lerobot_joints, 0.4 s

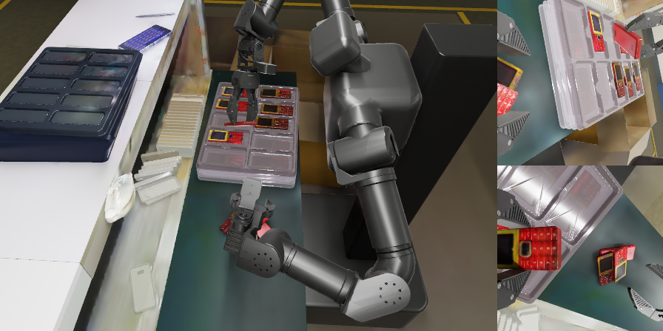R joints 19 -130 -4 -137 -39 -7 26, 320 -115 183, 7 53 -85, 80 48 37, 56. L joints 26 57 17 -128 19 6 -78, 259 179 134, -5 -79 -61, -97 17 -14, 74. Camera 237 817 1032, 4 -65 -76, -100 -6 0
{"right_j1.pos": 19.5, "right_j2.pos": -129.6, "right_j3.pos": -3.8, "right_j4.pos": -137.3, "right_j5.pos": -38.7, "right_j6.pos": -7.1, "right_j7.pos": 25.5, "right_grip.pos": 52, "left_j1.pos": 26.2, "left_j2.pos": 56.7, "left_j3.pos": 17.5, "left_j4.pos": -128.4, "left_j5.pos": 18.6, "left_j6.pos": 6.2, "left_j7.pos": -78.3, "left_grip.pos": 69}

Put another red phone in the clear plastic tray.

{"right_j1.pos": 22.2, "right_j2.pos": -140.9, "right_j3.pos": -4.8, "right_j4.pos": -135.9, "right_j5.pos": 1.0, "right_j6.pos": -6.8, "right_j7.pos": 29.4, "right_grip.pos": 36, "left_j1.pos": 17.6, "left_j2.pos": 68.2, "left_j3.pos": 8.8, "left_j4.pos": -124.3, "left_j5.pos": 2.1, "left_j6.pos": -11.1, "left_j7.pos": -81.3, "left_grip.pos": 68}
